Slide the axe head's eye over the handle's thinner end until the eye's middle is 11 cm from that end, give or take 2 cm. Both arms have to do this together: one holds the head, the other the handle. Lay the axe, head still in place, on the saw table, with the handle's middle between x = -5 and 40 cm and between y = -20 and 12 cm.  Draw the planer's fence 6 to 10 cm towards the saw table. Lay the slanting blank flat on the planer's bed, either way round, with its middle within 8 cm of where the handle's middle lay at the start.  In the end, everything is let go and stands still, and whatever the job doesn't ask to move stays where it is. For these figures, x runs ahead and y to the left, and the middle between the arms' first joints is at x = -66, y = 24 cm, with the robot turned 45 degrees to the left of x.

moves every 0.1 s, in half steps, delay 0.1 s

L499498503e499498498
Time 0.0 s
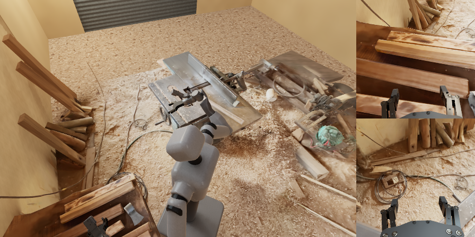C550 R475788515419558507506497600073e579791464 L385790314443559558572501570072e488793268

L498494511501502502500e495496496
L496488524499506503500e488490493
L495484537499510503500e482486490
L494478547500512504500e477480486
L495474555499512506500e473474484
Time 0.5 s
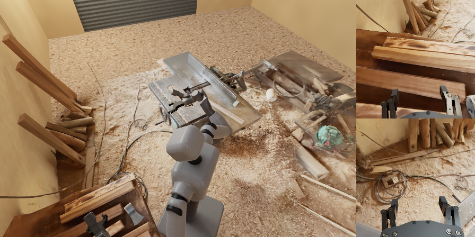C550 R475788515419558507506497600073e579791464 L384787320445557561575502566072e485790266

L499472565498514504500e469470482
L502474573499518503500e464464481
L506476575499518503500e464460481
L511480579497516499500e462454482
L519486581496516498500e459448481
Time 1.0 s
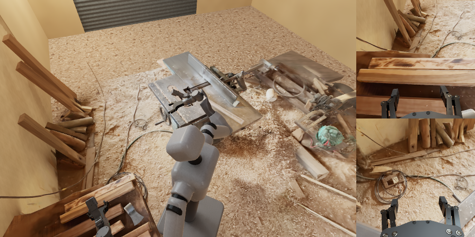C550 R475788515419558507506497600073e579791464 L385780339453556568584503555072e477781262

L524492577495516496500e460444483
L529500574493516493500e460440486
L533510569489514490500e459434488
L536520560488510489500e463430491
L541528549486508485500e467428493
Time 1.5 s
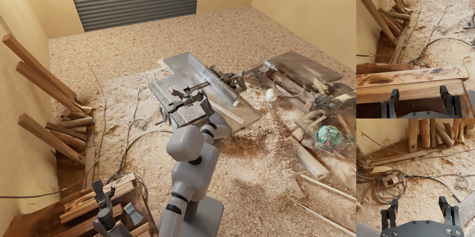C550 R475788515419558507506497600073e579791464 L393781357466563570590499544072e467765259

L543536537483506485500e469426496
L542542525479502483500e471424500
L544550512478500481500e473422503
L544552498476498482500e480422506
L545556485474494481500e482424509
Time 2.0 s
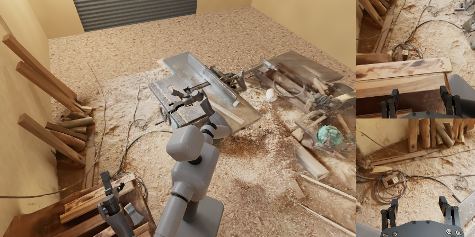C550 R475788515419558507506497600073e579791464 L403791363478578559589492544072e460747259

L544558472470492479500e484422513
L538552459468488483500e488418515
L537550450466488484500e492426517
L538544445469488485500e498434518
L535538439470488486500e500438519
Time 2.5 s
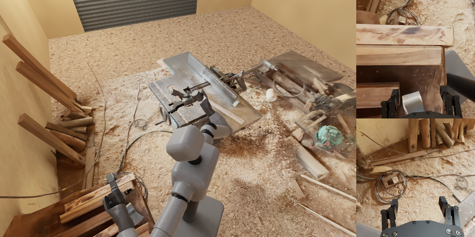C550 R475788515419558507506497600073e579791464 L414804353488593534583490556072e458729262

L531532437471488488500e503442519
L529524438472486490500e503448519
L526518440475486490500e503454519
L523514447477490491500e504460517
L520510454481490493500e503468515
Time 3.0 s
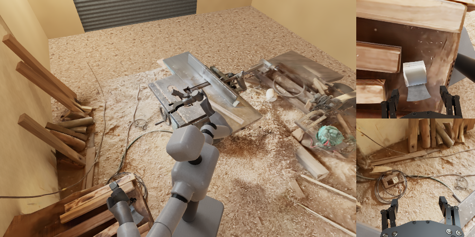C550 R475788515419558507506497600073e579791464 L421810338495599511575496566072e458717266

L517508460484492494500e503474512
L512504471488494496500e504482509
L508502483492498498500e502490506
L505502492e501496502
hold
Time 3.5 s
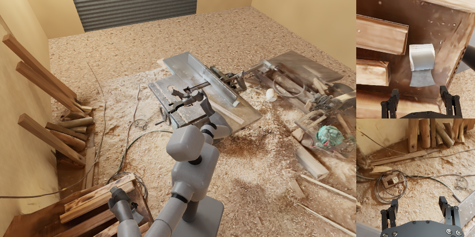C550 R475788515419558507506497600073e579791463 L424811332498600502572500569072e459713269

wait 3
R514504522500506500500e502500496
R555516578502522499500e510502486
R623538647505542497500e519506471
R699560686505558492500e528506458
R768580686500570488500e532504451
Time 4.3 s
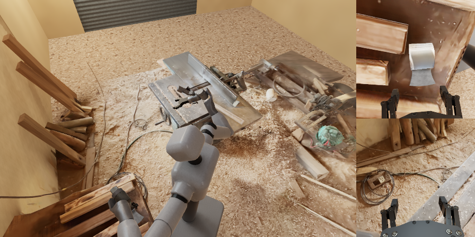C550 R497794540425559529531492595073e582791459 L424811332498600502572500569072e459712269

R680552605498544494500e522502467
R705558577499544491500e522500464
R775574572499554484500e527496457
R709562543493542490500e520498468
R682550513495534492500e517494475
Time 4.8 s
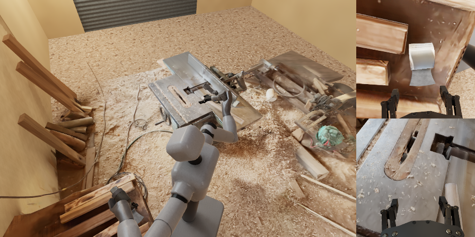C550 R554811562450566555567489574073e587791450 L424811332498600502572500569072e459712269

R692548502495532489500e518494472
R670546490493530490500e516496473
R568516492498512497500e507498488
R515504497
hold
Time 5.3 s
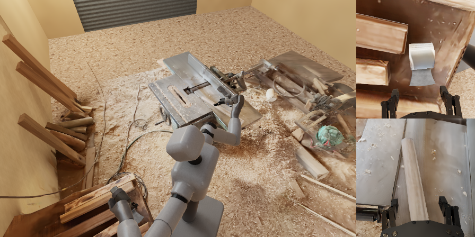C550 R581817562463570561577486562073e590790446 L424811332498600502572500569072e459712269

hold
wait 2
R506506498500496500500 L500504504501500502486
R508514497500492500500 L500508507501500502486
R509516499500492500500 L500512512503500501477
R507514500500490500500e525470498 L499512513503500501484
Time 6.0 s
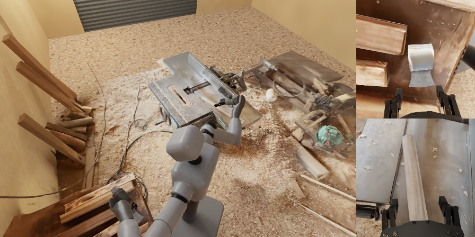C550 R583820562461570560575486565073e591789446 L424813333497600502572500569054e458713269

R506516498498490501500e529466498 L501516513503500501477e488496510
R514522496497492495500 L500518512501500502485e488498510
R506520498 L502522506500500500489
R501518502500496500500 L500526504
R500518500e512484500 L501524502500500500510
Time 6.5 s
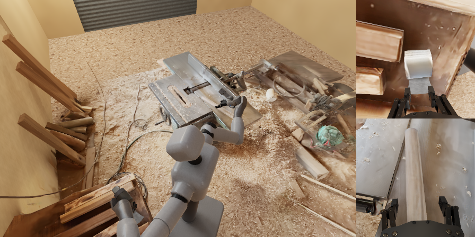C550 R585824561457570557570486570073e594785446 L425818335497600503572500569030e455714270

R498518501e515482497 L501520502501500502511
R503522498 L499516503503500501520e495526489
R500520500 L501514502502500499514e496528486
R497518502 L499516503503500501515
R497520502 L499518503504500502508
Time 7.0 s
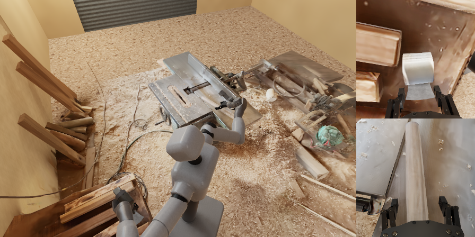C550 R585828561457570557570486570073e596784445 L424822335496600503573501569055e453719269

R498518501e507492500 L501520502
R497514499e509488499 L501522502504498502500
R501512497 L501518502
R500508500 L504514502
R498506501 L499508503
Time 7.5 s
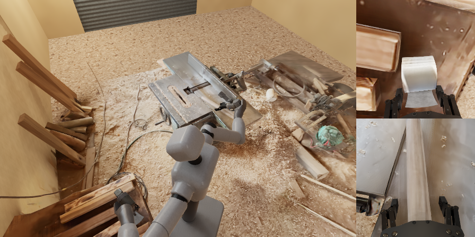C550 R585832561457570557570486570073e596783445 L425826335495600505572500569059e453723267

R497506502 L499506503
R497504502500498500460 L498502501501500502460e501512494
R498502501500498500460 L498500501500500500460e501512494
R498500501499500498460 L498498504500498500460
R496500500499500498460 L497498502501498502460
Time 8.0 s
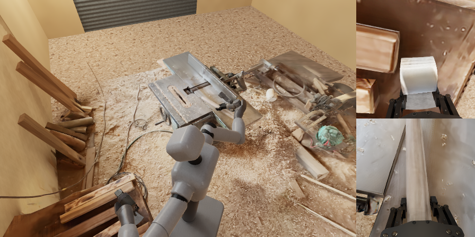C550 R585833561457570557570487570038e596783445 L425827335495600505572500569046e453725267

R496498500500498500463 L497498502501500502460
R498498501500498500462 L499498503502500499460
R498500501500500500462
R498486501513500494490 L500492500499500498490
R499474503526500488490 L501484502496500498490
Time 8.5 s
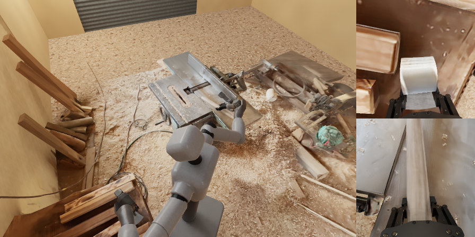C550 R585832561458569559570483570038e596784444 L425827335496600506572499569046e452724267

R500478500519500493490 L498486501
R500478500521502491490 L497486502
R501472502528504489490 L499484503499500498490
R499470498533504485490 L498478504
R500470500534504483490 L494474506
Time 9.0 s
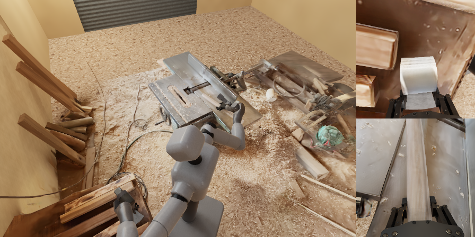C550 R585826562467558574568460562038e594789433 L426823336497600504572500569046e452720269

R499472498534502483490 L494474506
R498472497532502484490 L493476507
R499474498532504484490 L491478508
R499474498532506484490 L490478507
R498474497531506485490 L490478507
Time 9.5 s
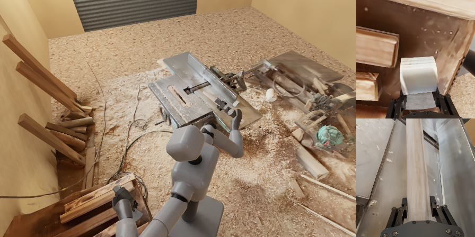C550 R586820561479539590561433543038e590794423 L425817338497600503572500569046e453717270

R500474496531506485490 L488480508502502503490
R501474497532508484490 L487480509
R501476497531508485490 L488480510504500502490
R500474496531508485490e484510479 L487480509504500502490
R500472496531508482490 L487480509505500504490
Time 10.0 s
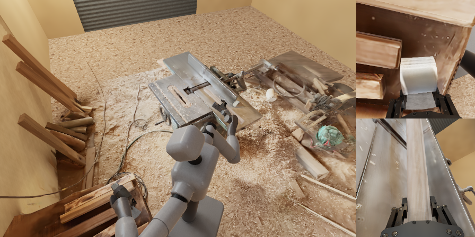C550 R587814561490515598551416518038e585798416 L422813339495600505573500569046e454714271

R500472496523506480490 L488480510e508484505
R501472497515504479490 L488480510e505480508
R500466500504502476490 L484480505502500503490
R499466498493502474490 L487482506
R498470501493500481490e531470497 L492486505
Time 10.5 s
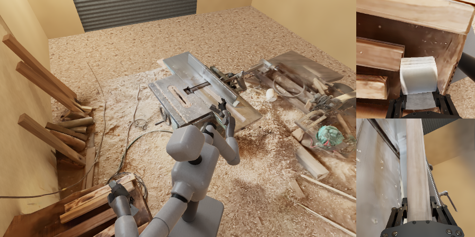C550 R588809560496510599533406511038e585798414 L419809341493599508573500569046e455713271

R497474502498500489490e527474501 L493490504
R498484501499500491490 L495494503501500502490
R498484501499500491490 L497494502
R499482503499500491490 L497494502e507490503
R497482502499500491490 L497494502e505488504
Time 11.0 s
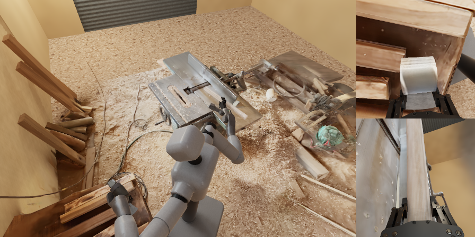C550 R588805560497513599526404514038e590793413 L419807342493599508573500569046e455712272

R499482503497500492490 L494494502501500502490
R499482503497498492490e521478503 L495494503
R501482502499500491490e521476503 L495494503
R498486501499500491490 L497494502
R497488502
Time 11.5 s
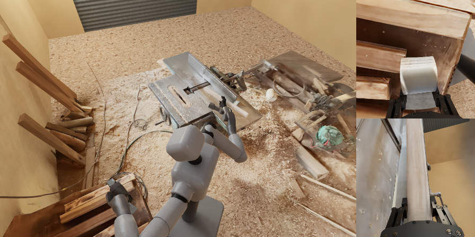C550 R588803560499517599519403516038e593790414 L418806342492599509573500569046e455711272

R497490502
R499492503
R499494503
R499494503
R501494502
R501494502
R501496502
hold
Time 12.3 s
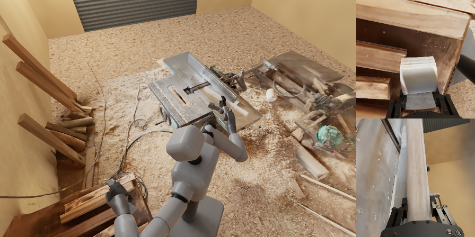C550 R587802560498516599518403516038e594789414 L418806343492599509573500569046e455711272

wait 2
L490500507502500503490e498506497
L466500524508500509490e488514500
L434500545515498516490e476524504
L408496564524496523490e467532505
L389492574529494526490e463542505
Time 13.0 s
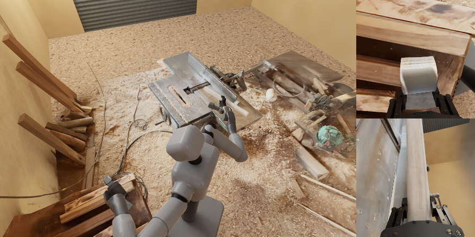C550 R588802560498516599518403516038e594789414 L405805351480596519572501569046e451715273

L377484575531492530490e462550503
L370478568534490530490e466556503
L373472554534490530490e471556500
L382472536530490528490e480552499
L399474520525490524490e486544497
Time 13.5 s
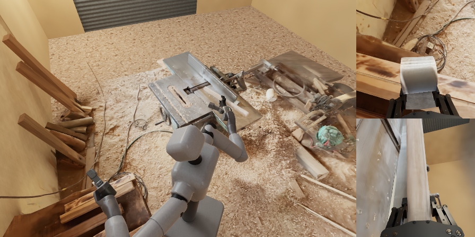C550 R588802560498516599518403516038e594789414 L373797366453578541567501574046e444726273

L422480505518490517490e491536497
L452488500511494510490e496522498
L480496499505498504490e499510498
L494500499
hold
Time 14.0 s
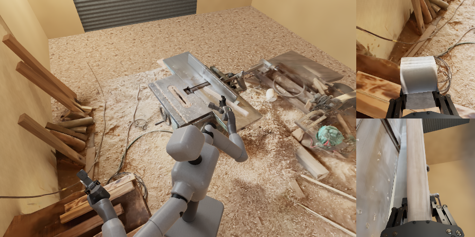C550 R588802560498516599518403516038e594789414 L362795367445570546564500577046e442732273

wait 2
R479504501500494500490e499502503
R417512504503480501490e497508509
R332526502505460504490e491516520
R251530487507442507490e485522531
R198524457511430510490e480528539
